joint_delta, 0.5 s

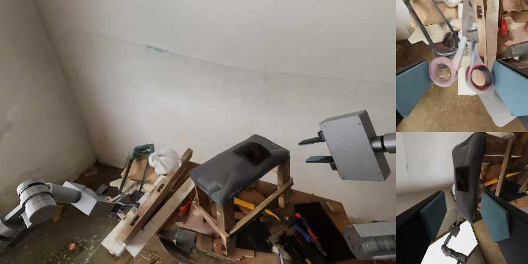R joints 154 -83 79 115 43 -121 -79, 478 -319 446, 62 44 -64, -52 -38 -77, 44. L joints -107 -69 127 -115 -20 84 -16, 489 326 182, 46 -25 -85, -49 -87 0, 73. Torso joints 238. Base. Camera 64 2 793, 82 -1 -57, 0 -100 1

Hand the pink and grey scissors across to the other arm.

R500500500500500500500501 L449427553474557597408482 B500500500
